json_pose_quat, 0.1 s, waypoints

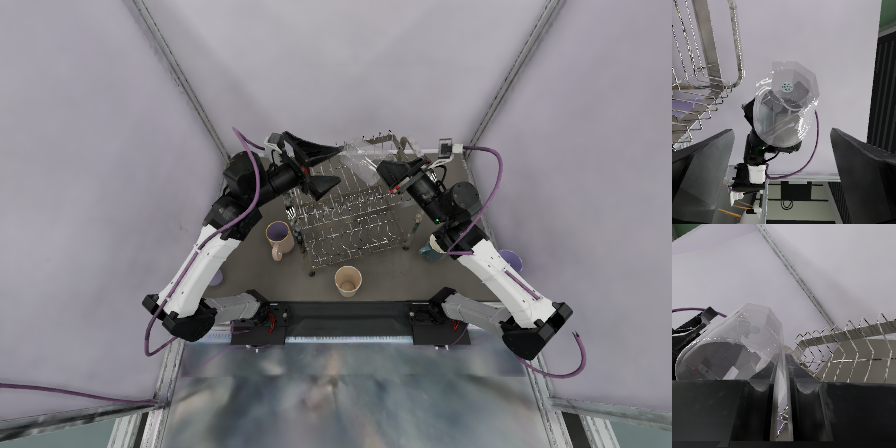R 261 -75 491, 71 62 34, 66 -41 -63, 6. L 236 32 512, 59 -81 -1, 1 0 100, 92. Camera -167 12 965, 49 3 -87, 0 -100 -3
{"right": {"position": [0.261, -0.075, 0.491], "rotation": [0.543, -0.575, 0.008, -0.611], "gripper": 0.006}, "left": {"position": [0.236, 0.032, 0.512], "rotation": [0.669, 0.675, 0.223, 0.215], "gripper": 0.092}}

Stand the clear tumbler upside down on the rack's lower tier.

{"right": {"position": [0.262, -0.075, 0.488], "rotation": [0.538, -0.578, 0.013, -0.614], "gripper": 0.000}, "left": {"rotation": [0.668, 0.675, 0.225, 0.215]}}
